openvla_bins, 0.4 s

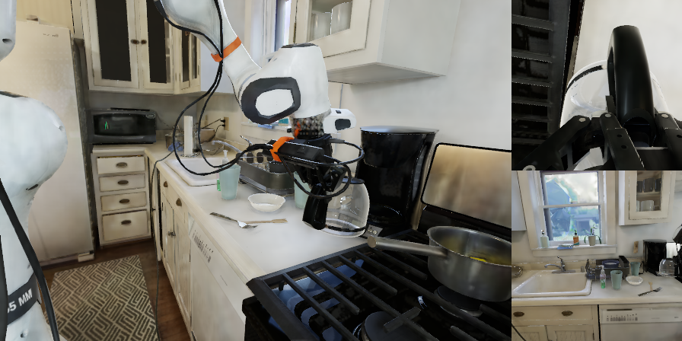R 163 62 648, 24 86 45, -64 -21 74, 29. Camera 344, 4 -97 -22

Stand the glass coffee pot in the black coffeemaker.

129 127 128 129 129 128 0
